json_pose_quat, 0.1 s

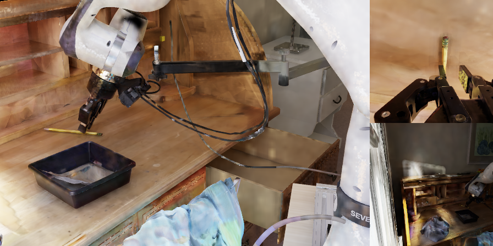R 683 -342 209, 45 1 -89, -3 100 0, 26. Camera 108 661 715, 26 -88 -40, -96 -28 0
{"arm": {"position": [0.683, -0.342, 0.209], "rotation": [0.229, -0.015, 0.973, 0.003], "gripper": 0.026}}

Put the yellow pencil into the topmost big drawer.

{"arm": {"position": [0.696, -0.348, 0.198], "rotation": [0.242, -0.012, 0.970, -0.004]}}
